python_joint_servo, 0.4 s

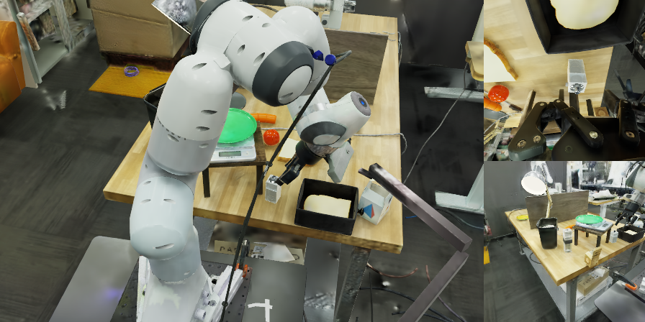R joints -78 19 40 -137 24 137 -135, 406 -195 119, 13 48 -87, -97 25 -1, 70. Camera -565 -254 1017, 74 14 -66, 19 -98 0
arm.servo_j([-1.360, 0.332, 0.698, -2.393, 0.414, 2.388, -2.351])
arm.gripper.move(0.070)

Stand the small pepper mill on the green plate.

arm.servo_j([-1.347, 0.343, 0.704, -2.386, 0.404, 2.400, -2.309])
